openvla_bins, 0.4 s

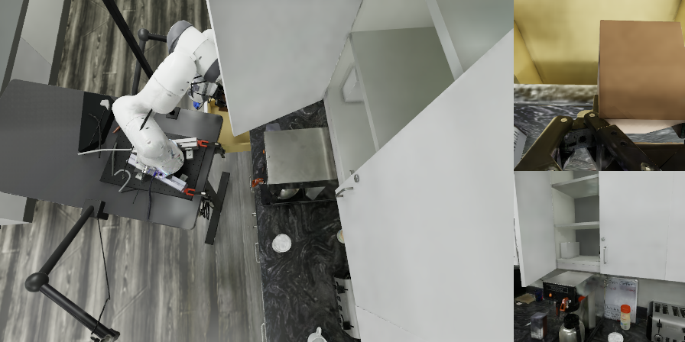R -171 -406 1555, 55 24 80, -7 -94 33, 62. Camera 1421, 0 -31 -95

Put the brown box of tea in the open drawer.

126 130 140 127 130 139 180
